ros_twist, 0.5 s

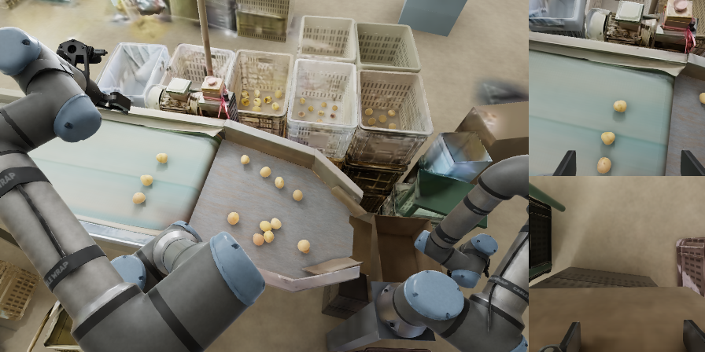R 228 -727 180, 0 -1 -100, -100 5 0, 87. L 373 450 920, 46 1 -89, 2 -100 0, 88. Camera -189 32 1494, 55 1 -83, 4 -100 1

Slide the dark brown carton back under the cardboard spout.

right_twist: {linear: {x: -0.014, y: 0.127, z: -0.001}, angular: {x: 0.00, y: -0.01, z: -0.19}}
right_gripper: {position: 0.088}
left_twist: {linear: {x: 0.000, y: 0.000, z: 0.000}, angular: {x: 0.00, y: 0.00, z: 0.00}}
left_gripper: {position: 0.088}
